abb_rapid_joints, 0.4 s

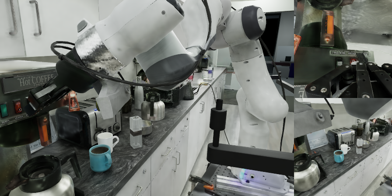R joints 35 22 46 -90 -74 126 82, 335 714 366, 73 36 -59, -45 89 0, 0. Camera -83 899 492, 56 -79 -25, -82 -58 0
MoveAbsJ [34.9,22.2,46.1,-90.1,-73.6,126.4,82.3], vmax, fine, tool0;
g_MoveTo 0.3;

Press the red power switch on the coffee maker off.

MoveAbsJ [35.1,25.2,44.3,-87.6,-76.0,129.0,81.6], vmax, fine, tool0;
g_MoveTo 0.2;
